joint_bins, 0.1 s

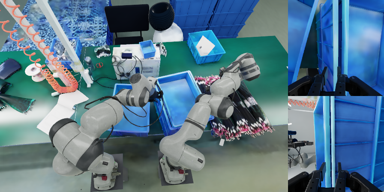R joints -33 62 -41 -48 62 39 -63, 455 -563 350, -16 89 -42, 7 -41 -91, 30. L joints -15 -7 -28 -135 -33 144 -31, 383 -173 370, 8 -43 -90, 16 -89 43, 25. Camera -121 -45 1347, 49 -2 -87, -8 -100 -1

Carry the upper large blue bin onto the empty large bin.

128 128 128 127 128 128 128 88 128 129 128 128 128 128 128 72
